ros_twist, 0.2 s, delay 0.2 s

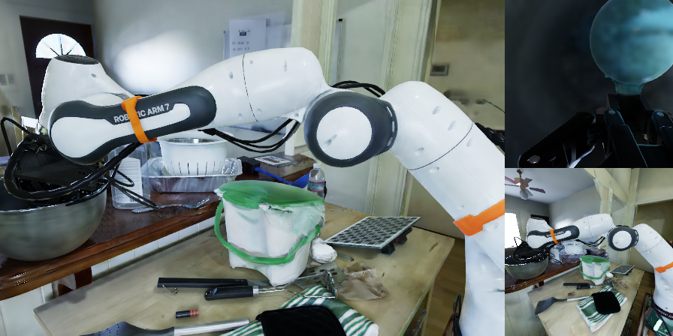R 752 422 224, 37 11 -92, 47 83 29, 24. Camera 7 617 518, 64 -72 -27, -74 -67 2

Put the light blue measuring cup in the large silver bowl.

twist: {linear: {x: 0.000, y: 0.000, z: 0.000}, angular: {x: -0.01, y: -0.02, z: 0.02}}
gripper: {position: 0.040}
